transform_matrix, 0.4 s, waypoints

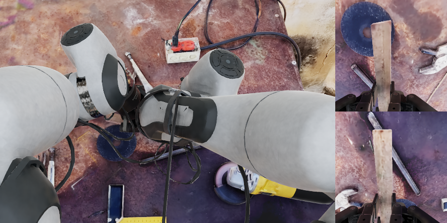R 480 3 88, 9 29 -95, -95 31 0, 23. L 500 64 85, -10 -30 -95, 95 -30 0, 24. Camera 72 33 968, 46 -3 -89, -8 -100 0
right matrix: -0.291 -0.952 0.094 0.480 -0.906 0.306 0.293 0.003 -0.307 0.000 -0.952 0.088; gripper: 0.023
left matrix: 0.287 0.953 -0.098 0.500 0.906 -0.303 -0.297 0.064 -0.312 -0.004 -0.950 0.085; gripper: 0.024

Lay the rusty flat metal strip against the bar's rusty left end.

right matrix: -0.295 -0.950 0.098 0.479 -0.903 0.311 0.296 0.003 -0.312 -0.001 -0.950 0.088; gripper: 0.006
left matrix: 0.290 0.952 -0.100 0.499 0.905 -0.306 -0.294 0.064 -0.311 -0.005 -0.951 0.086; gripper: 0.000
